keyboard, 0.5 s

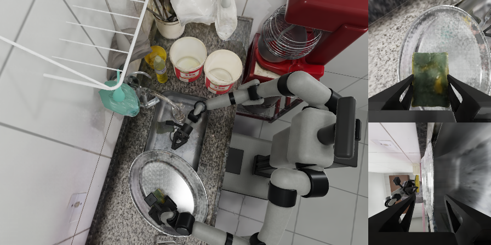R -65 1182 170, -56 11 -82, 6 99 9, 64. L -126 1120 -92, -32 87 37, 74 -1 67, 64. Camera 1197, -1 97 25, 100 1 0

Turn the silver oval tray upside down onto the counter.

R> d4 r3 s2 i6 j3 L> a2 f10 w4 x4
